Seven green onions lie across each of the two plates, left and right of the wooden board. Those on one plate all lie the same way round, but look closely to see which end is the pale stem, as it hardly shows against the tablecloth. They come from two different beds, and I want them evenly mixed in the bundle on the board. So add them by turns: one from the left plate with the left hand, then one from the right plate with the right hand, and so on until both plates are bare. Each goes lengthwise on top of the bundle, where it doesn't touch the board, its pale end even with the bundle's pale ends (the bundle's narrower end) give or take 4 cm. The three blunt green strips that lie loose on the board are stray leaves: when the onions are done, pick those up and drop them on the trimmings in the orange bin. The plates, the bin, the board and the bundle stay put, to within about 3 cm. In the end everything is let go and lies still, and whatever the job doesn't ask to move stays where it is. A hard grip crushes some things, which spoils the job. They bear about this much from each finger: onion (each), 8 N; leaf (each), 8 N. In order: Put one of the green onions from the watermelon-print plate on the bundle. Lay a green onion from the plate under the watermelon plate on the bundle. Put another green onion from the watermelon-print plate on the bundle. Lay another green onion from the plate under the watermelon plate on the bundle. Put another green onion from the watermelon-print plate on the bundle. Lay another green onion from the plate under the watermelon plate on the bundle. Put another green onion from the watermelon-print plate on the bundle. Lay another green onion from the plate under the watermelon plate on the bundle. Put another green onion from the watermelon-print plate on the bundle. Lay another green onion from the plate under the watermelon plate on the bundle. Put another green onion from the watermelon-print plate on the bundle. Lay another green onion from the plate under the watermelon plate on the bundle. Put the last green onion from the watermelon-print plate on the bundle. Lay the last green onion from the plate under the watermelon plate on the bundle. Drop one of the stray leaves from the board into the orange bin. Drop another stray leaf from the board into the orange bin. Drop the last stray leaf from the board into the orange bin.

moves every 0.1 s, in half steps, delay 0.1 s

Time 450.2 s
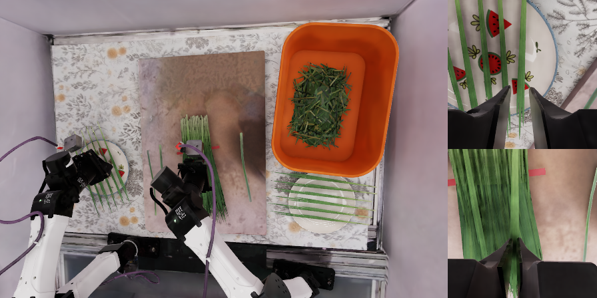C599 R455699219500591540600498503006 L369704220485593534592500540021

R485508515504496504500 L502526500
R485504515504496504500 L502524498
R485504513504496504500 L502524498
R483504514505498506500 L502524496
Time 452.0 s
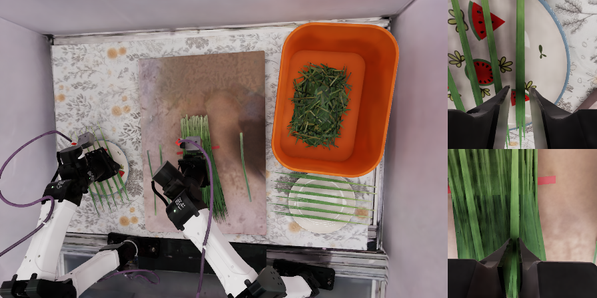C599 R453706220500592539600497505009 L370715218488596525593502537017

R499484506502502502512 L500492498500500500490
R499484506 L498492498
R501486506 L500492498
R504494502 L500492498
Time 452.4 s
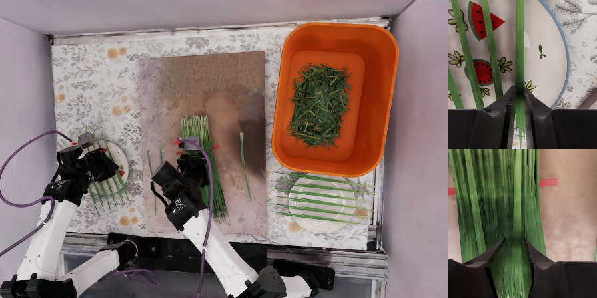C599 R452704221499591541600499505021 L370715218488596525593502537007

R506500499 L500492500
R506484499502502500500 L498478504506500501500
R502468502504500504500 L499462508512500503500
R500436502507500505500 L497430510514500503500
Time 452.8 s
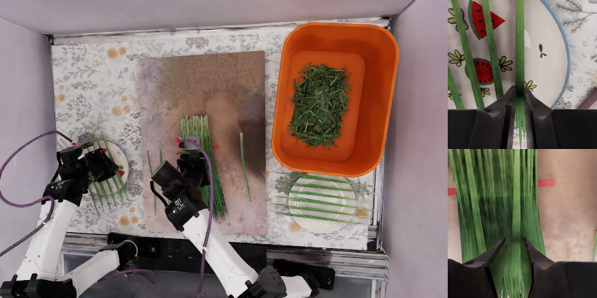C599 R453704221500592540600498505021 L370714218488596526593502537007

R500404502509502507500 L497406512512500501500
R545394484507524509500 L531386511506504499500
R593402461505548508500 L567378512502508498500
R646432436503572506500 L618406499498514496500
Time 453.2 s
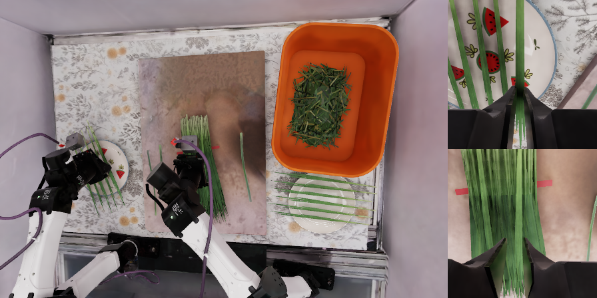C599 R456694220499591541600501500021 L371699221488594532593500536007

R670454427503588506500 L658436489496516496500
R674476427507596507500 L671470481494514497500
R668490431507600507500 L669484486496510498500
R666498434509600505500 L665490498498508498500
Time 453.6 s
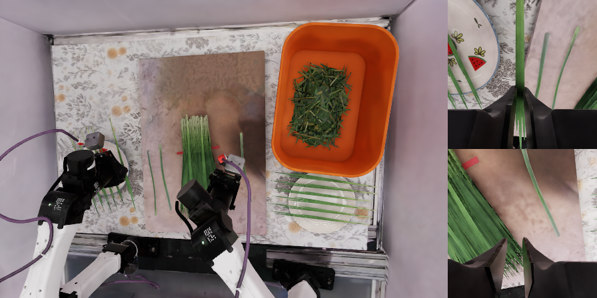C599 R482689209514592538591503459021 L398690219496595532598497519007

R664498434509600505500 L663498506500506498500
R668498431510600503500 L664504508500506500500
R670498427510598503500 L666502508500506500500
R669502423508598501500 L658498511502506500500
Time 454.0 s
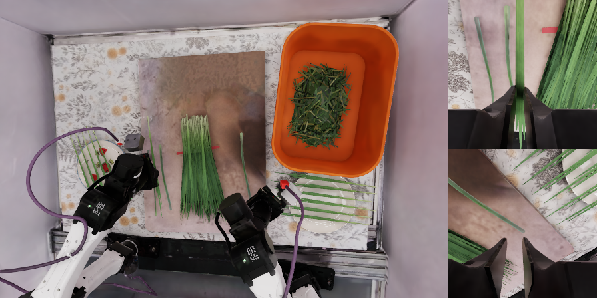C599 R506688199527591530562508422021 L425690219502595531600496508007

R669506421506596499500 L648496512504504500500
R669516417506594497500 L607516508508500501500
R667524416504592498500 L575532507510498503500
R641552424502578496500 L535546507511494507500
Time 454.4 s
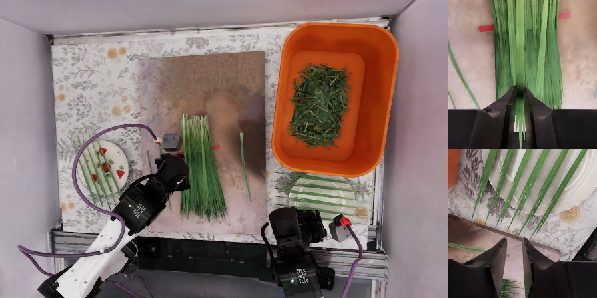C599 R532688189536591519518513403021 L445691219505595532600494502007

R612574437502564496500 L517552514509492507500
R562590458495536494500 L507558513505492510500
R529592483497518494500 L505556512501494510500
R510572501497506494500 L507542511503496508500
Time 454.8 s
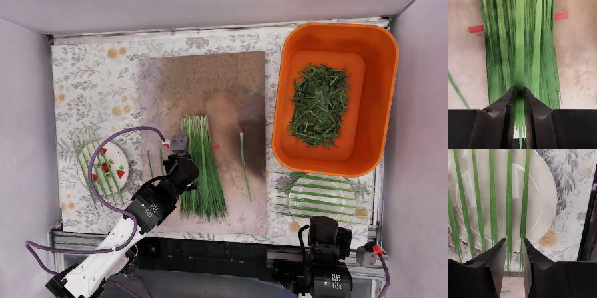C599 R546699179540592506492510401021 L446696219502594533600497503007

R508564501493504495500 L507530509503496506500
R508550497491502495500 L507522507504496504500
R507540491489502495500 L507520505504496504500
R507528489491502495500 L507520505504496504500
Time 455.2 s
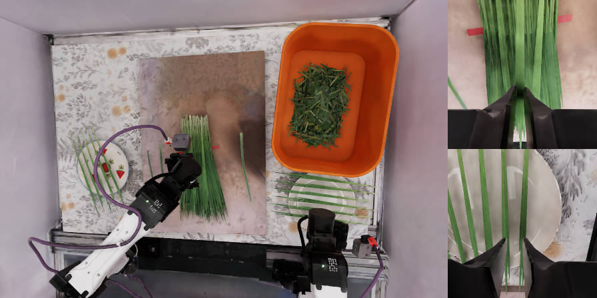C599 R546706181540592503491507401021 L446697220502594533600497503007

R507522487491502495500 L505520506504496504500
R507516485493502495500 L504518504
R505514485495502494500 L502514504
R505512485495502494500 L500506504
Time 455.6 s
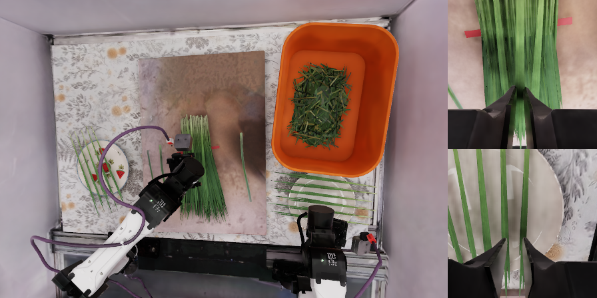C599 R546707181540592501491505401021 L447699220500594534600499504007

R507512485495502494500
R507512485495502494500
R505508489
R501504494
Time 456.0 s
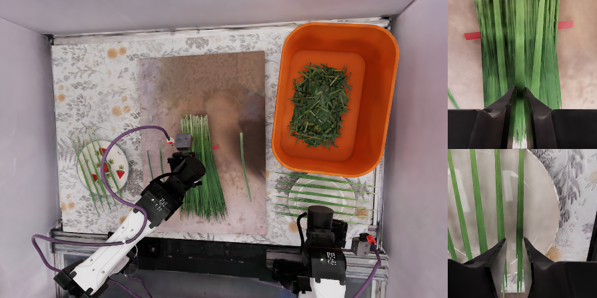C599 R547708179541591499490504401021 L447700221499594535600499505007

R500502500
hold
hold
hold
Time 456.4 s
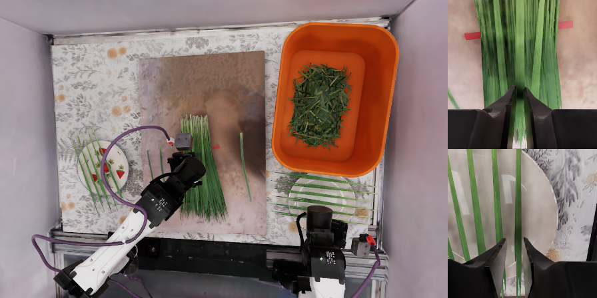C599 R547708179542591499490504401021 L447700221499594535600499505007

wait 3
R499522490486500501500 L500512498496502502500
R500542480474500501500 L498526496493500507500
R500540480476500500500 L500526496492500505500
R499524488486500501500 L500522496494500505500
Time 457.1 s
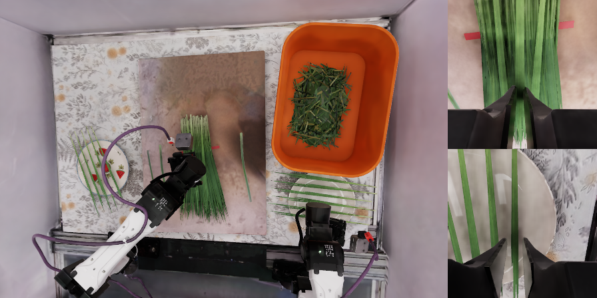C599 R547713177542590490490494401021 L447702221498594534600500505007

R500502498498500500486 L500510498496500502515
R500496500500500502486 L500500498498500500515
R500496498500500502490 L500500498498502500512
R500496498
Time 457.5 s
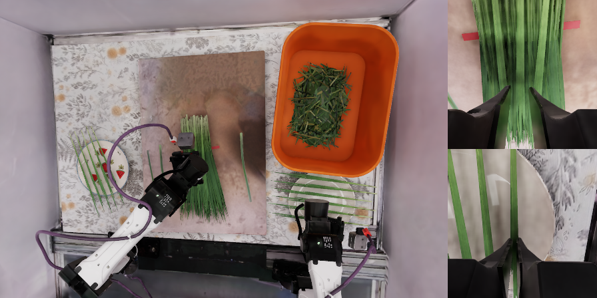C599 R547714177542590490490493401006 L447703220497594533600501505021

R500496498
R500496498
R500496498
R498482504508500501500 L502482500502500498500
R497468510516500500500 L504466502505500493500
R497432514520498500500 L500428502507500493500
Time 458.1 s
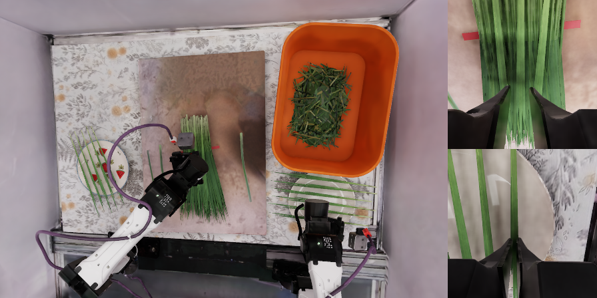C599 R547713177542590492490496401006 L447703220497595532600502505021

R497406514520500500500 L498392504509500491500
R455392516512484501500 L442386506511492491500
R413388518506468499500 L386396505513486491500
R360418512498448500500 L329432496510480495500
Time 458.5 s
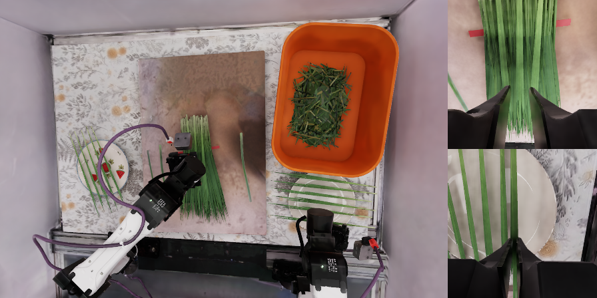C599 R542698181542591505498506400006 L443692221499594535600498506021

R338446506494442499500 L299464495506476501500
R334472504492442497500 L304488493504480504500
R332486510494442497500 L319498495504484502500
R329492523498440498500 L325496501508488499500
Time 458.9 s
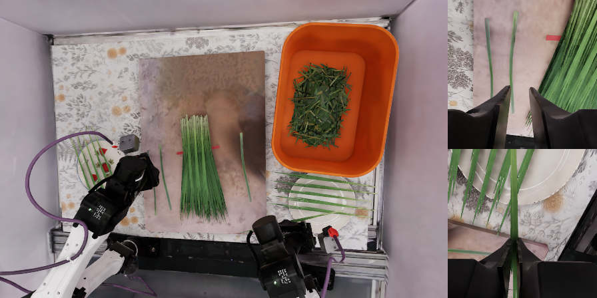C599 R515691183539591518535503406006 L410689219491594534597501524021

R326492529500438500500 L328490509512488499500
R326496547500432502500 L326490511514488501500
R325498563500426502500 L328494513514490501500
R330498587502418502500 L342518511514494503500
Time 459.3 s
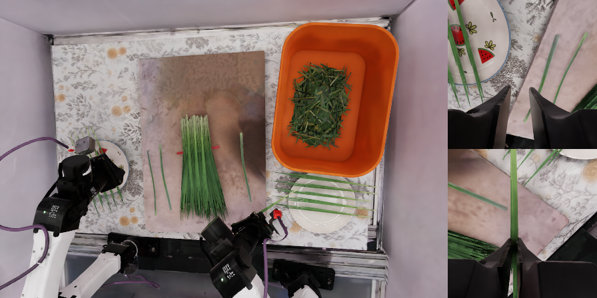C599 R489690188532591528564502423006 L381689218486593533593500537021

R331498603502410502500 L356538512514496503500
R336496614502404502500 L411562515512504503500
R339496620500398502500 L458572522512508501500
R351498619500400502500 L491568527510512501500
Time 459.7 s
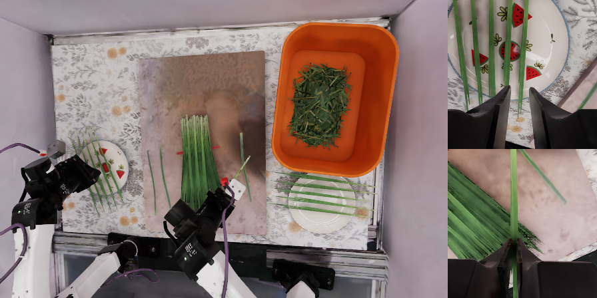C599 R466690204518591538589501454006 L363697216483593532590501543021

R361498616500402502500 L499562526506508499500
R392512593504418502500 L496544524506506499500
R421524572506434499500 L498532520504504500500
R463540538504456496500 L498520516
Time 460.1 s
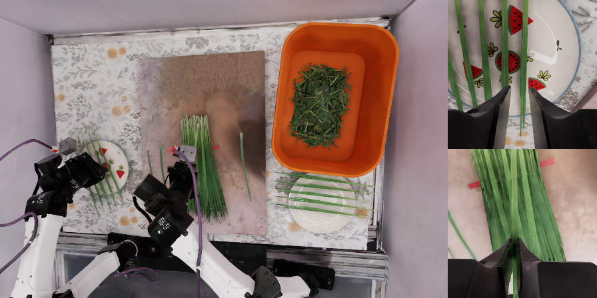C599 R447692218502591542600501493006 L363706217485594531592501540021

R475540529504474500500 L499512512
R478534524504486504500 L499506512506502499500
R482536520502492504500 L499504510506500499500
R482526518502494504500 L499504510
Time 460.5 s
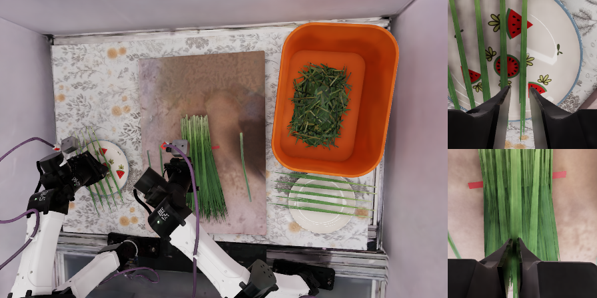C599 R446696219501591542600498503006 L363707217485594531592502540021

R482522518503496506500 L499504508
R483520516501496506500 L501504508
R483516516503498506500 L501502506
R485514515503498506500 L500500504
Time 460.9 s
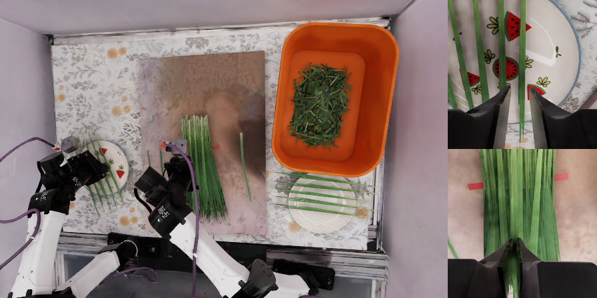C599 R446697220501591542600498504006 L363707218485594532592501540021

R485514515503498506500
R487514513
R491512509
R494506505
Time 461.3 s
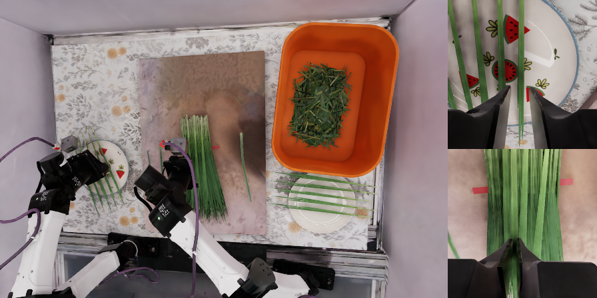C599 R444699221499591542600500504006 L363707219485593533592500540021

R498500502
hold
hold
hold
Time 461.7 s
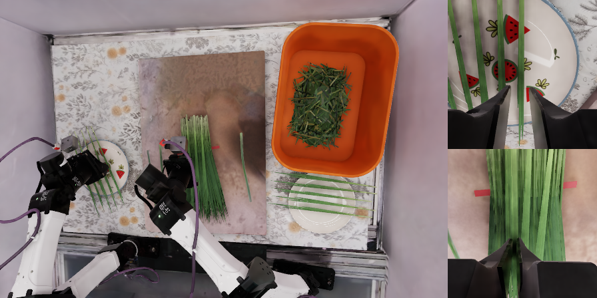C599 R444700222498591542600500505006 L363707219485593533592500540021

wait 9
R502512498498500496500 L501528490490500497500
R504526498495500494500 L502556484479500494500
R504526498495500494500 L502554484479500494500
R502522498 L503536488485500495500
R502516498498500496515 L502508496496500498486
R502508500498500498515 L500494502502500500486
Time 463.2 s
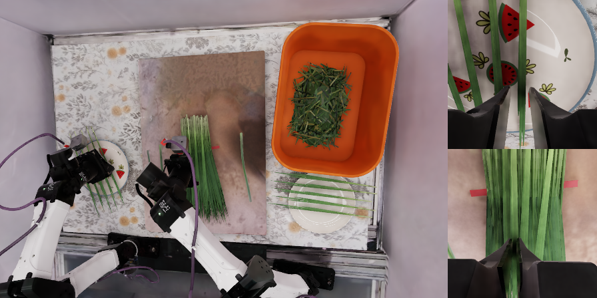C599 R444702221499591541600498505009 L363715216488596523592502539017

R500506500498500498512 L498494502502500500490
R500508500 L498494502
R500506500 L498494502
L498494502
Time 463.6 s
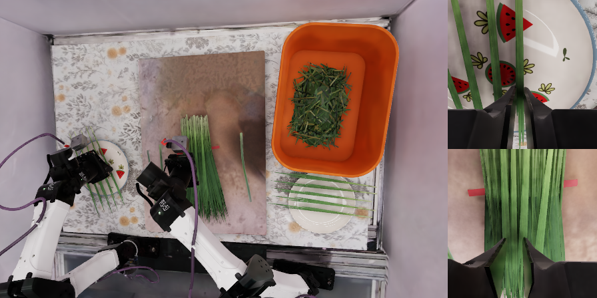C599 R445703221501592540600497505021 L364715216488596524592501539007

L498494502
R496480502504500504500 L497478506508500503500
R496464502507500507500 L497460512513500505500
R498432502507500507500 L497424512514502503500
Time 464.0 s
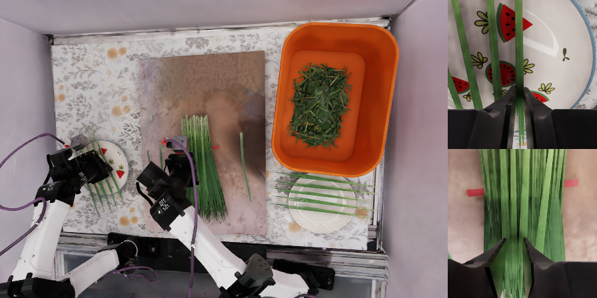C599 R445703221501592540600497505021 L364714217488596525592501539007

R500398502507502509500 L497396512512500503500
R549390485507526509500 L541378512506506499500
R603408466505550508500 L586372512504512500500
R663460438496574502500 L641402500498516496500
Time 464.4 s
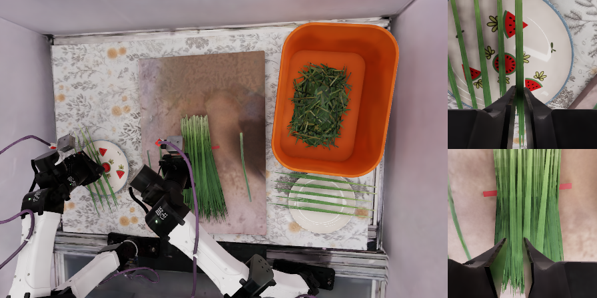C599 R448693220500591541600501499021 L366698220488594532593499537007

R681462442503590506500 L674434489494518497500
R676460451513598511500 L681466484494514497500
R665466460517600512500 L676482489496510498500
R663478458519600510500 L673488499498508498500
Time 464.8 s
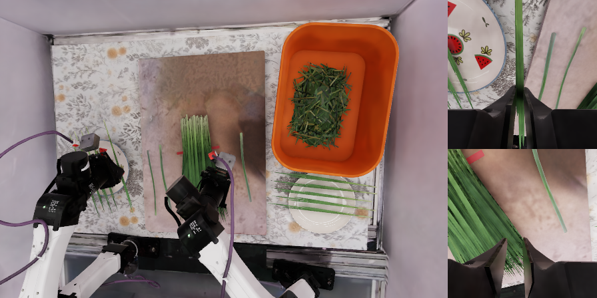C599 R477689209517592534591498459021 L396690219496595532598497521007

R665486456517600508500 L674494509500506498500
R668490452517600506500 L674498513500506500500
R672490449515600505500 L676500511500508500500
R675494443514598503500 L670496512502508500500
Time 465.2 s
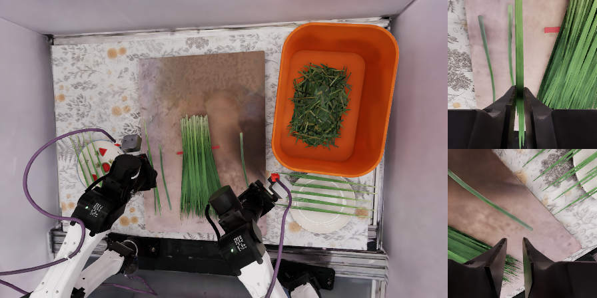C599 R502688203528592528562505422021 L425689219501595532599496510007

R677500437510596501500 L664494512502506500500
R678510430508594499500 L626510510506504501500
R674518431508594497500 L593526509510500503500
R650544435506580495500 L545544504509496507500
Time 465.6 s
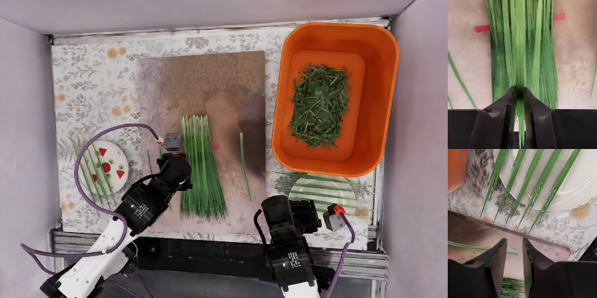C599 R529688195536592516518510402021 L447690219505595532600494502007

R625568444504568496500 L523548514511494507500
R575584463501542494500 L510550515507494507500
R537586486504522496500 L503552514501496510500
R512572501503508494500 L507540511501496508500
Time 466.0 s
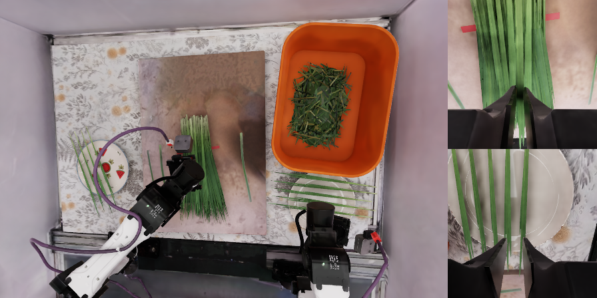C599 R545699186539592502490507401021 L449695219502594534600496504007

R506562503499504494500 L507528511503498506500
R506550499493504495500 L507518509
R507542493491504495500 L507512509506498501500
R507528489493504495500 L505512508
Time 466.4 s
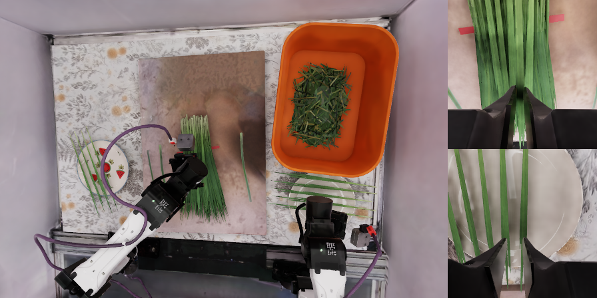C599 R545706187539592500489505401021 L450697220501594533600497504007

R507520485495504494500 L505512508
R505514485495504494500 L505510506
R504512483495504494500 L504510504
R506512483495504494500 L502510502
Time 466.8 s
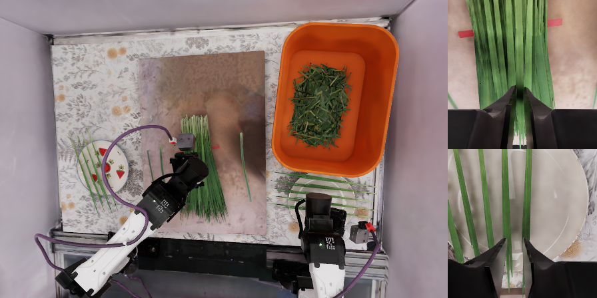C599 R545707188539592500489504401021 L450697221501594535600498505007

R506510483497502494500 L500508500
R507508485497502494500 L498504498
R505504489
hold
